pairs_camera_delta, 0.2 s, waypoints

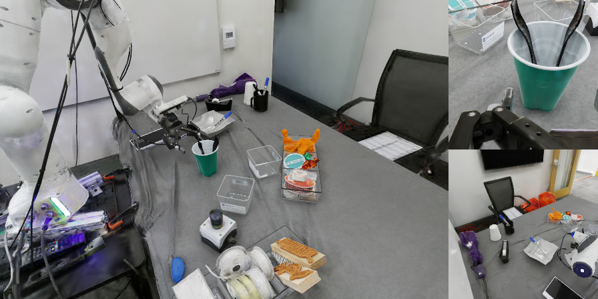R -118 -9 932, 69 67 -26, -67 47 -57, 84. Camera 611, -7 -82 -57

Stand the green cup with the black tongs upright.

position x=+0 y=-1 z=+3 rotation rx=-0.1 ry=+0.1 rz=+0.0 grip=-1
